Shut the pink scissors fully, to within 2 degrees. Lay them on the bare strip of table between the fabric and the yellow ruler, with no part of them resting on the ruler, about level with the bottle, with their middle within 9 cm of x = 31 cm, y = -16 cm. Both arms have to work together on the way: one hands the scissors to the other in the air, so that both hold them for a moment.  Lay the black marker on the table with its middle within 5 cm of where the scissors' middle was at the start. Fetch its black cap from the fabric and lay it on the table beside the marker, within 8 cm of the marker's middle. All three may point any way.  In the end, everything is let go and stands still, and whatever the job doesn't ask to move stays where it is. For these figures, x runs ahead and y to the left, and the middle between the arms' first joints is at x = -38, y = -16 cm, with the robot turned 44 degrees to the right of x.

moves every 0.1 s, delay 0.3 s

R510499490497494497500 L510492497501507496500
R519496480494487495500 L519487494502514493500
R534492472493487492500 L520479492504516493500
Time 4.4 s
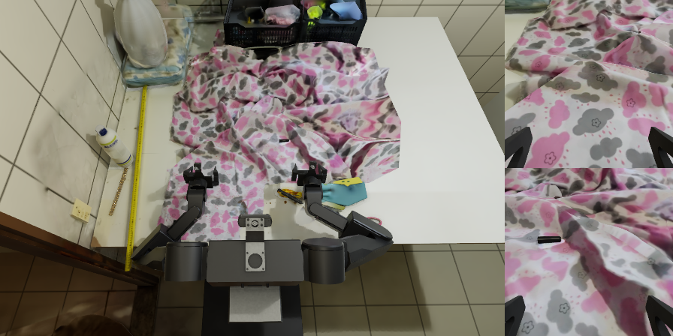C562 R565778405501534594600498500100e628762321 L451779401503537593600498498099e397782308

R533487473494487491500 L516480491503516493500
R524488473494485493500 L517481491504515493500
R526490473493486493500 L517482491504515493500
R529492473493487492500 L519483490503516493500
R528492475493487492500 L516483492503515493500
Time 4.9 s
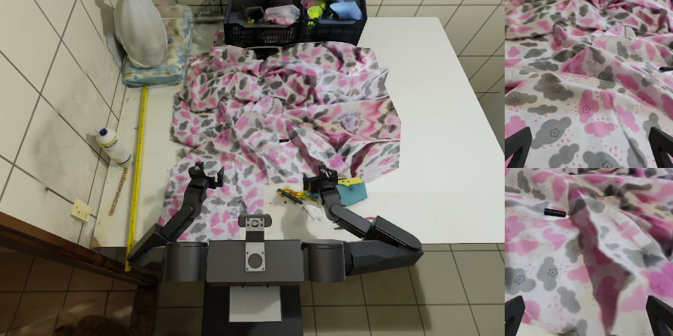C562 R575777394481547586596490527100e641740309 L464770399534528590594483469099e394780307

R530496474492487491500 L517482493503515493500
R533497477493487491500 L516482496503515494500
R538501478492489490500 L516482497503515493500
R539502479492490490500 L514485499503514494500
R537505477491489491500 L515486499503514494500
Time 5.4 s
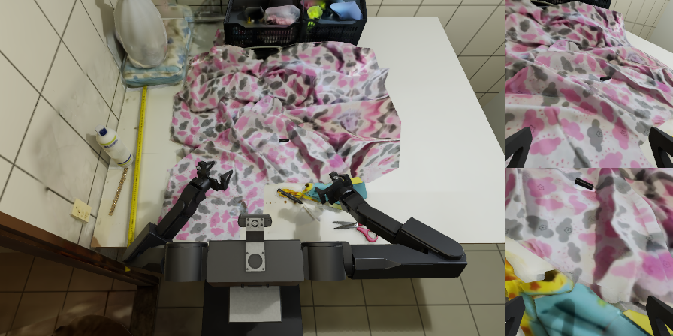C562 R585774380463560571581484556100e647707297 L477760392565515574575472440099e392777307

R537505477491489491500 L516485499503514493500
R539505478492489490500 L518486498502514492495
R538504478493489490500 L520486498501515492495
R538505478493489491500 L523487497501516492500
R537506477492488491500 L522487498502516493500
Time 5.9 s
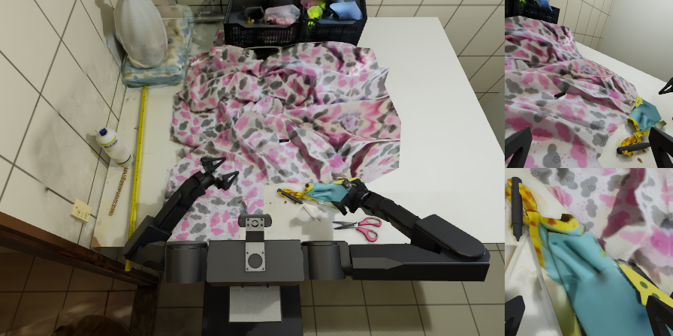C562 R598775367456574551561484578100e643686293 L486749389584499554551469420097e393775314

R536506478492489491495 L523488498502516492500
R535505479493489491495 L523487498502516492500
R534504479493488491500 L523487498501516492500
R534504479493488492500 L523487498501515493500
R531503482494489492500 L522488499501515494500
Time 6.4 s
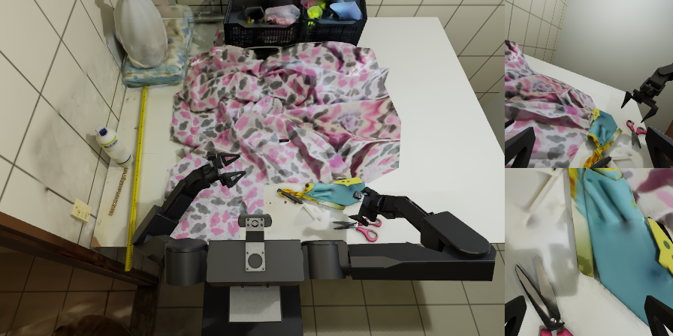C562 R611778353456586527536489593094e640678293 L498739385595480525518469407094e399776325

R527503485495491493500 L520491499501513495500
R520501488497492495500 L516494501501509496500
R513506493498495496500 L512497500500508497500
R508509496498498497500 L510498501499507498500
R504511496498499498500 L509499502500505499500
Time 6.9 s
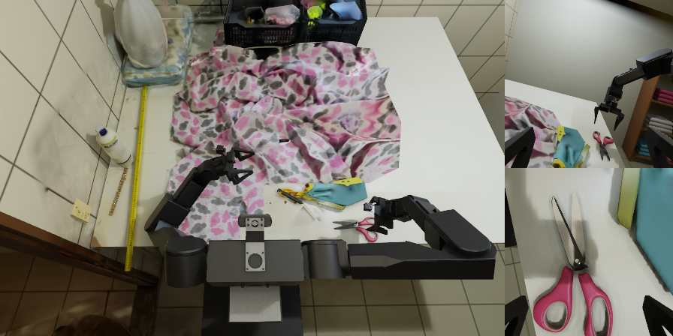C562 R623781343462592508514497599094e639677294 L507731382595468500492474404094e408776336

R502511499500499499500 L508499501500504499500
R501510499500498500500 L507500500499504499500
R500510498 L506500500500504499500
R501510498499499500500 L506500500500504499500
R502510497499499499500 L506499501499504499500
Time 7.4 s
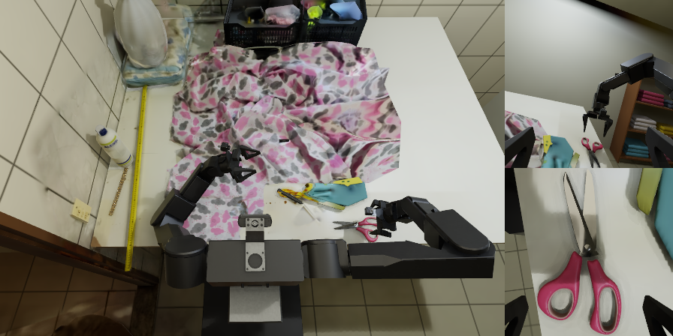C562 R626784341466594505510499600094e640678295 L510729381593464491482476405094e413776341

R502508498 L506500501
R501505499 L504502502
R501504499 L502503501
R501504499 L502504502
R500504499 L502504501
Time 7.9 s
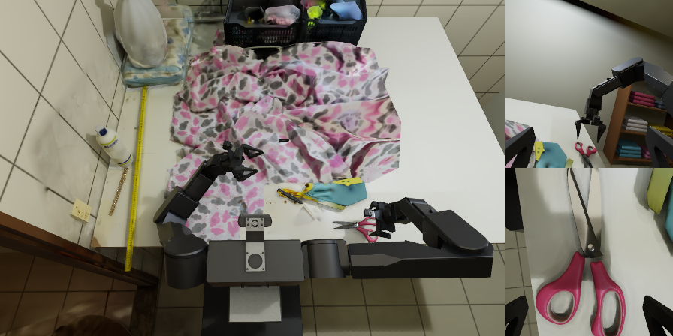C562 R625786340466594503508499600094e640680295 L512727380591462487477477406094e415776343

R501504499 L502504502
R501503499 L501502501
R501502500
R501500500
hold
hold
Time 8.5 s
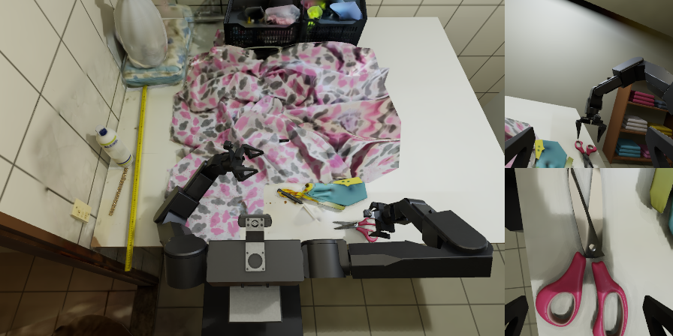C562 R625787340466594503508500600094e641682296 L512728381592462487477476406094e415775344

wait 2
R494510502500498500500
R490518503
R484521504500497502500
R488512504
R492508504
R494508503
R492509502
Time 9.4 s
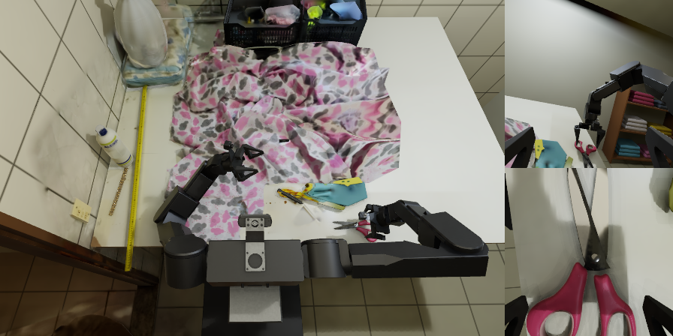C562 R622795340466594501506501600094e643688297 L512728381592462487477476406094e415775344

R493507503
R496505502
R496505502
R496505502
R497504502
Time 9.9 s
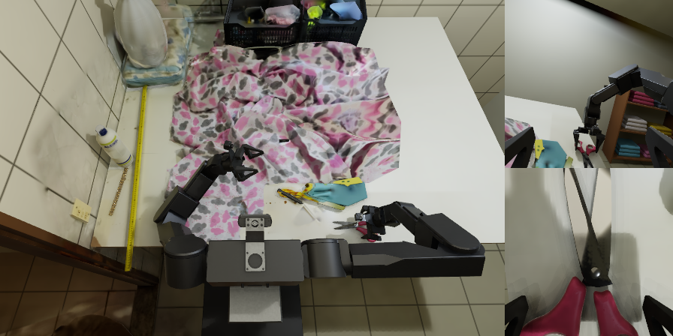C562 R621799340466594501505501600094e644692297 L512728381592462487477476406094e415775344

R497503502
R498502503
R498502503
R498502502
R498502502
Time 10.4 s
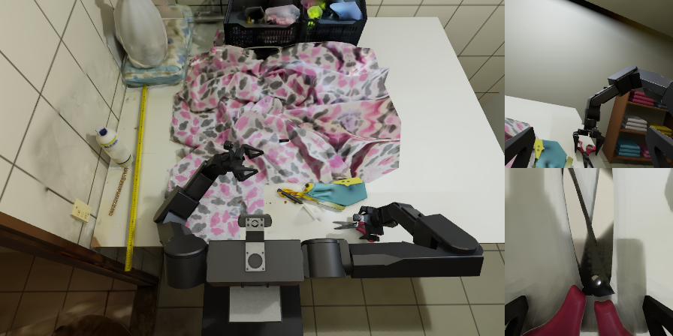C562 R620800340466594501505501600094e645693298 L512728381592462487477476406094e415775344

R498502502
R498502503
R498502503
R498502502
R498502502
R498502502
R498502503
R498502503
R498502503
R498502502501500500460
R498502503501500500460
R498501501500500501460
R498501501500500501460
R498501500500500500460
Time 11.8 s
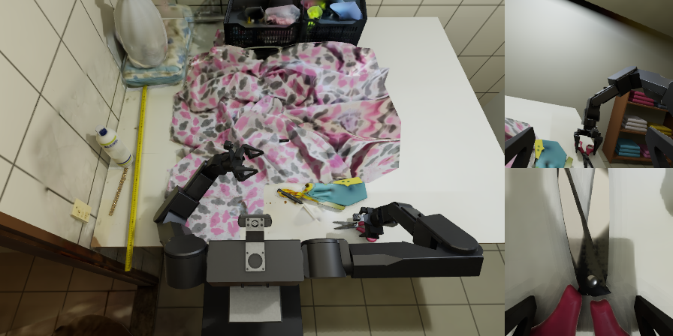C562 R620800341467594502505500600060e645694298 L512728381592462487477476406094e415775344

R498501501500500501460
R498501500500500501460
R498501500500500501460
R499495500
R499489500
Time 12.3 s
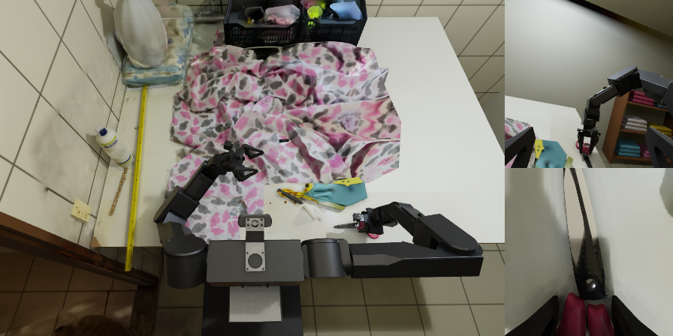C562 R620800341466594502505500600043e645693297 L512728381592462487477476406094e415775344

R496473501
R493458503
R493448505501498498490
R490447509503498498490
R488450507502498499490
R489450504
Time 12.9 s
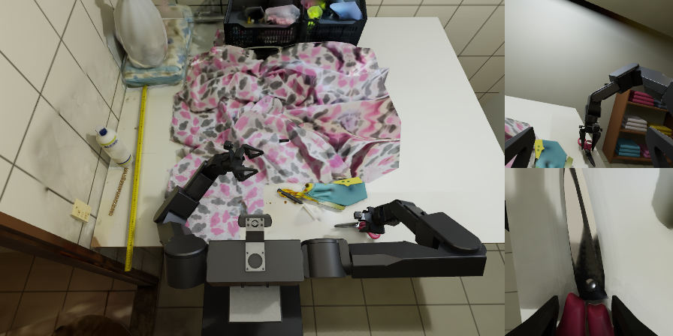C562 R619790341466594500507502600043e643686296 L512728381592462487477476406094e415775344

R493466505503498499490
R497482503503498499490
R496493499
R497494499
R497494499
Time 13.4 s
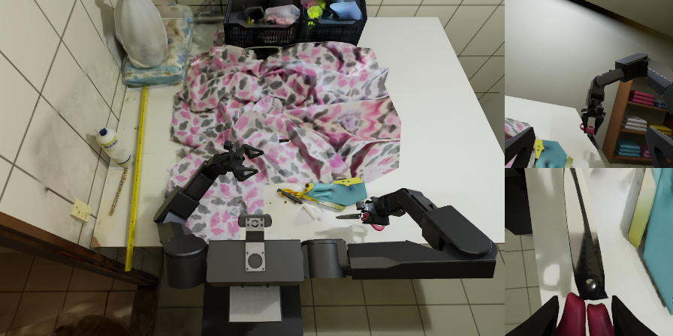C562 R616775343466594502507500600043e638675293 L512728381592462487477476406094e415775344

R497494499
R498495499
R500496499
R501498500
R501499499
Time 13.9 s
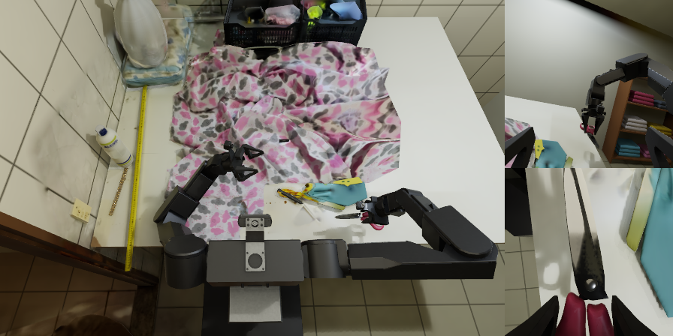C562 R614774343465594502506500600043e638674293 L512728381592462487477476406094e415775344

hold
hold
hold
hold
hold
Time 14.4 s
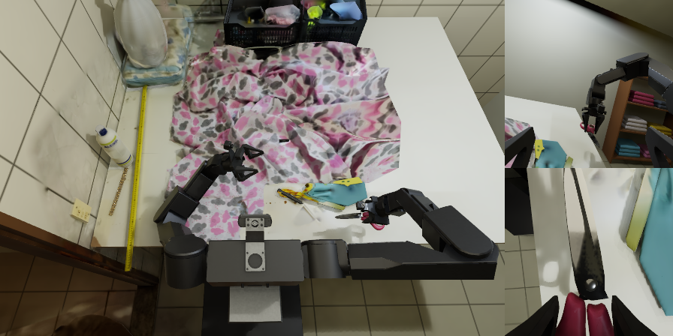C562 R615774343466594502505500600043e638676292 L512728381592462487477476406094e415775344

R493501502501501503490e502504500
R475504509504503511490e507515499
R448505519507506523490e515531498
R423502528510507535490e521550500
R407492533511508543490e523563504
R402476537511510547490e519570510
R402460537508509550490e514575519
R406448533504507551490e507577530
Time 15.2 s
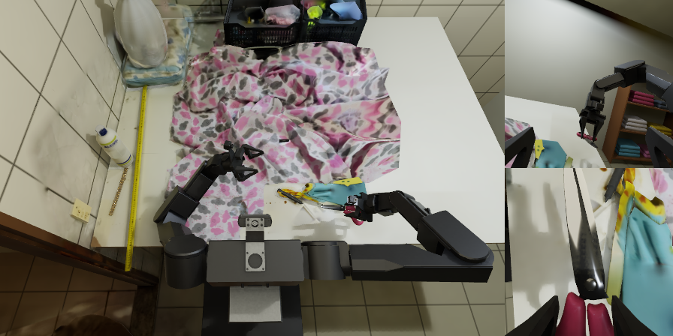C562 R589772354432570520520492598043e643690294 L512728381592462487477476406094e415775344

R415441529501504549490e499574539
R425441521497501545490e492567545
R434441516495499539490e485557549
R443450508492496533490e481546549
R452460501492494526490e480535544
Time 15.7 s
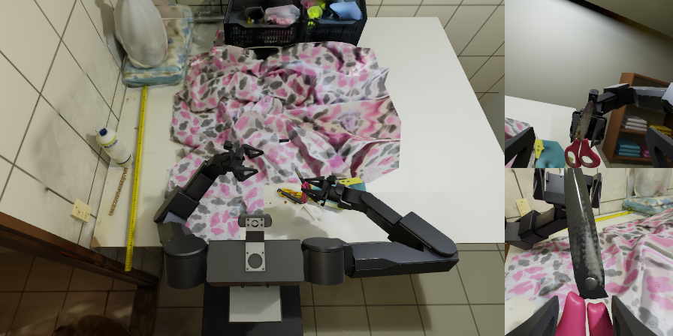C562 R547746372408496538538514592042e646722306 L512728381592462487477476406094e415775344

R464471499493494518490e482524535
R477482497495495511490e488514522
R489492497498497505490e494507510
R495497498499498502490
R497498500
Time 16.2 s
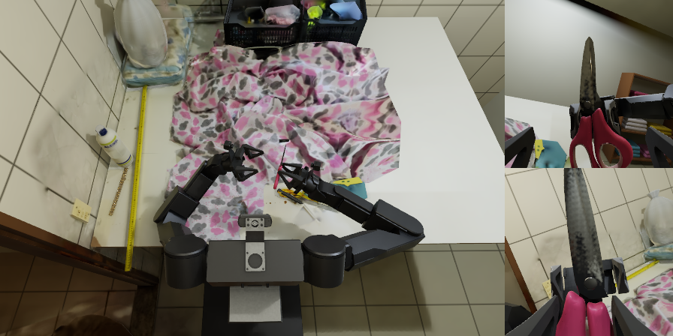C562 R528729375414466537524537590042e639738323 L512728381592462487477476406094e415775344

R497498500
R498498501
R498498500
R498499500
hold
hold
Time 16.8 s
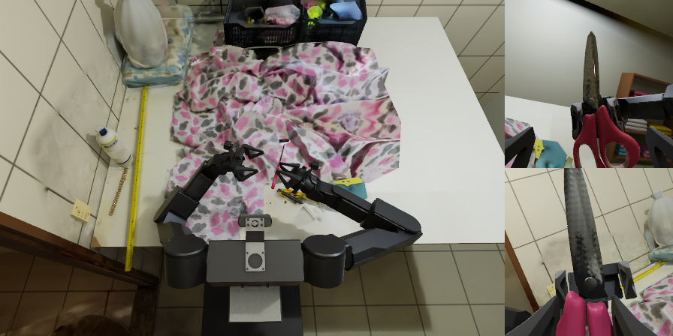C562 R527728375414465537523538590042e638739325 L512728381592462487477476406094e415775344

hold
hold
L509494499501500500484
L517489497501500500484
L523485494502501499479
L522484491502501499489
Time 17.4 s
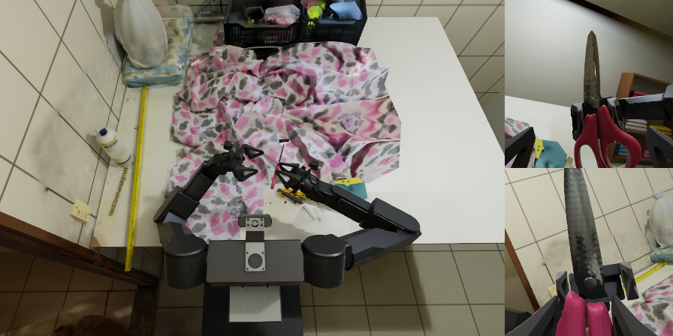C562 R526728375414465536522539590042e638739325 L513728381592462488477475406086e417775345

L522484491502501500481
L521483490503501500488
L517487492502501499494
L512492492
L508496495
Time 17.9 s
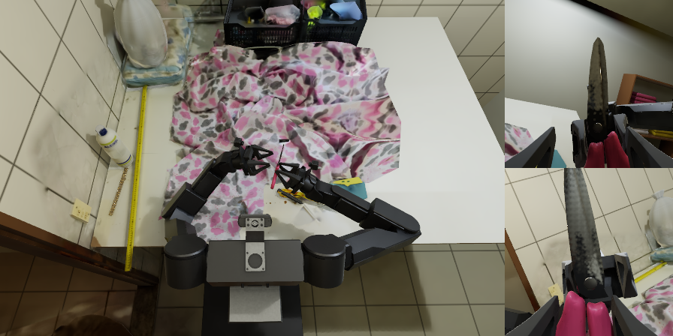C562 R526728375414465536522539590042e638739325 L524722381592463488478476406051e424776349

L507496495
L505495495
L506495494
L506495495
L506496495
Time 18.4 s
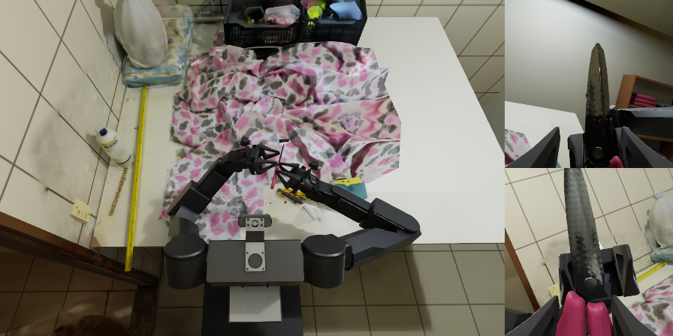C562 R526728375414465536522539590042e638739325 L528720380592462487477476406051e428775351

L503497495
L501498496
L500498497
L500498497
L500498497
